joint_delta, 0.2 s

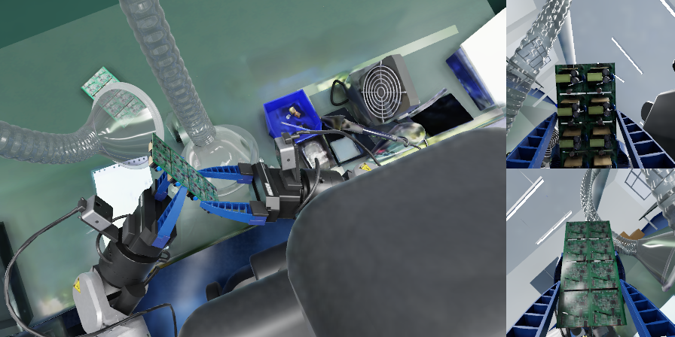R joints 14 -16 35 -104 48 -45 4, 225 100 313, 41 86 30, 71 -9 -70, 76. L joints 16 16 5 -92 -38 -85 -25, 254 127 339, 40 -76 51, -71 9 69, 76. Camera 135 55 950, 14 -6 -99, -39 -92 0

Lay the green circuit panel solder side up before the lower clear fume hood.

R499500500501499500498485 L500500500500500500500488
